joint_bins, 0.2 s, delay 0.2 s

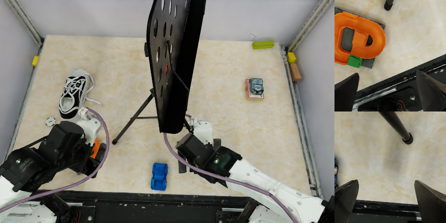R joints 51 73 48 -46 20 41, 182 -135 85, 45 5 -89, 10 -99 0, 82. L joints -32 51 53 -62 -4 -6, 169 210 160, 46 -21 -86, -42 -91 0, 83. Camera -7 -29 884, 42 0 -91, 3 -100 1

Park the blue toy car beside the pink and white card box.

139 149 150 116 121 145 255 128 128 128 128 128 128 255
